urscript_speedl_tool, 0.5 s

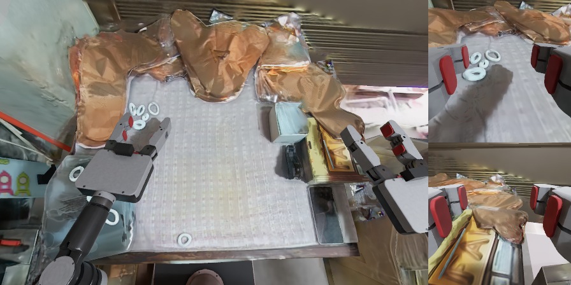R 450 474 232, -15 19 97, 99 3 15, 106. L -181 565 288, 15 37 92, 99 -3 -15, 106. Camera 623, 5 93 36, 100 -5 0

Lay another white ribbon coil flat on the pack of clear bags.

speedl(in_tool([0.000, 0.000, 0.000, 0.00, 0.00, 0.00]), a=5) # right
rq_move(1) # right
speedl(in_tool([0.018, -0.069, 0.007, 0.22, 0.11, 0.06]), a=5) # left
rq_move(0) # left
